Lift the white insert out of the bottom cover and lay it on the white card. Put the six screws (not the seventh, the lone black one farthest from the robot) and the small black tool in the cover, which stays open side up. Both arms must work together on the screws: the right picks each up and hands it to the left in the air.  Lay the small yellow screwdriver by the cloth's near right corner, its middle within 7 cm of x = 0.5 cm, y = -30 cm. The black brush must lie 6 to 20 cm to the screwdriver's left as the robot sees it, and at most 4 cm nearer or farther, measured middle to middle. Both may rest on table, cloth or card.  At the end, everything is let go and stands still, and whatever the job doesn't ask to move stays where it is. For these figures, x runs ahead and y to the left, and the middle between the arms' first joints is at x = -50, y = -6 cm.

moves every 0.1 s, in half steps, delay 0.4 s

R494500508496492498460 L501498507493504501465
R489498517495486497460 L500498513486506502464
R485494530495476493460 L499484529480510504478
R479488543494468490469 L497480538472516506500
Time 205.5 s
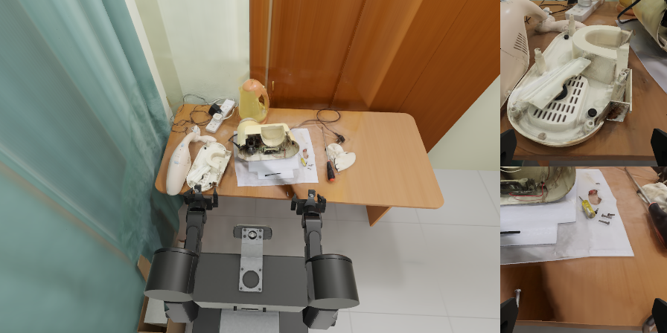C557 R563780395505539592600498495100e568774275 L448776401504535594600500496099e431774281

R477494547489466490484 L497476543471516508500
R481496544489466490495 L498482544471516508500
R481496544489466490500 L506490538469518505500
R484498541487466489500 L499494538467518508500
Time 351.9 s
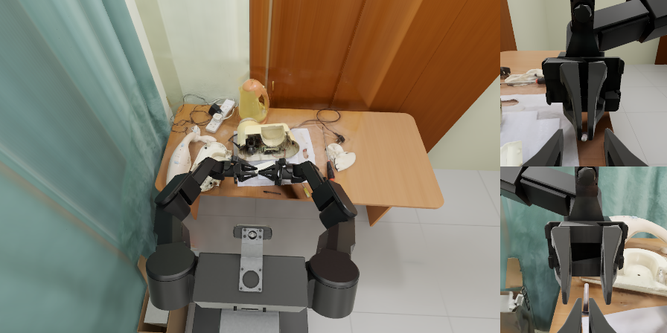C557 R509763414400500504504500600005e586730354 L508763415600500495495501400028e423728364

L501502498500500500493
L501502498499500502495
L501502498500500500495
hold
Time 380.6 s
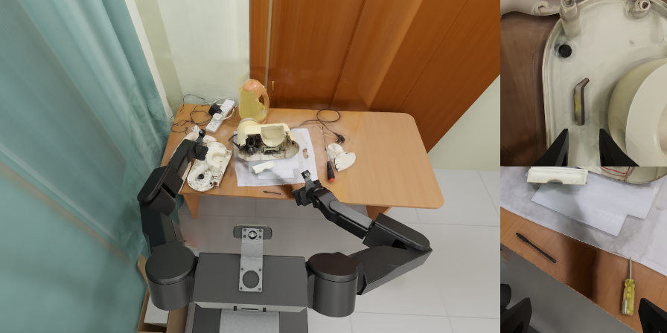C557 R554766395468571563589500546079e629714319 L440784452513592537594500467022e410718363

L496460512
L493484505
L489488504
L491488505
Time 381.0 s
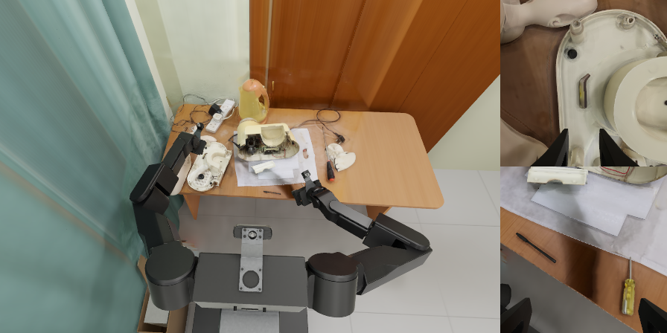C557 R554766395468571563589500546079e629714319 L439771452512592537594501466022e406715362

L492490503
L495494502
L497494501
hold
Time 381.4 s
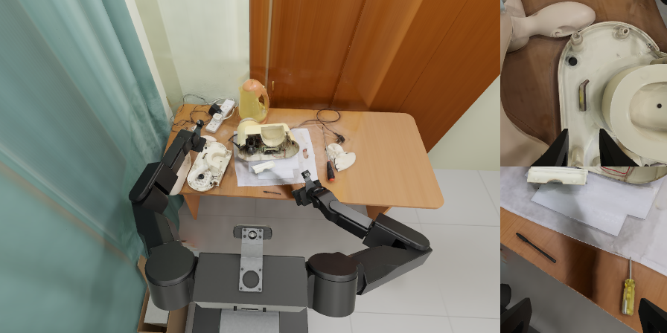C557 R554766395468571563589500546079e629714319 L439768453513591538594501466022e405713362

hold
hold
hold
hold
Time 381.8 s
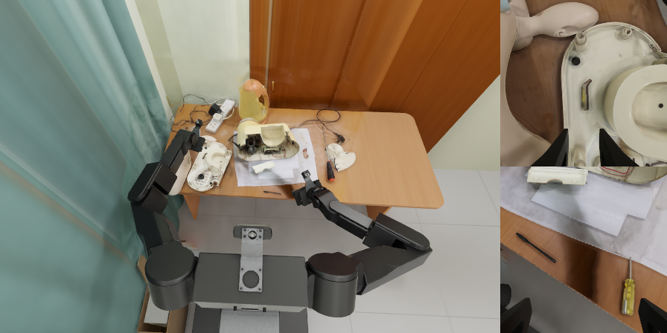C557 R554766395468571563589500546079e629714319 L439768453513591539594500467022e405713362

hold
hold
hold
hold
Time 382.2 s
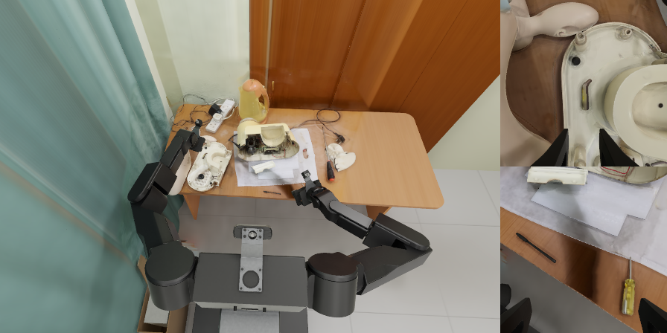C557 R554766395468571563589500546079e629714319 L438768453513591539594500467022e405713361

hold
hold
hold
hold
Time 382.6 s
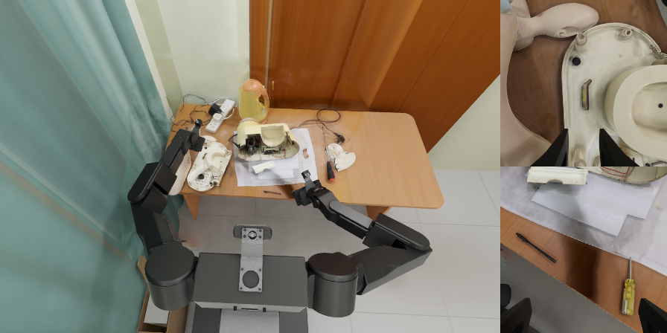C557 R554766395468571563589500546079e629714319 L438767453513591539594500467022e405713361

hold
hold
hold
hold
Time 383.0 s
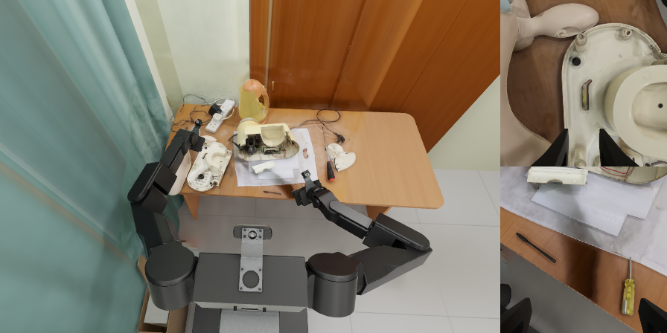C557 R554766395468571563589500546079e629714319 L438767453513591539594500467022e405713361

done
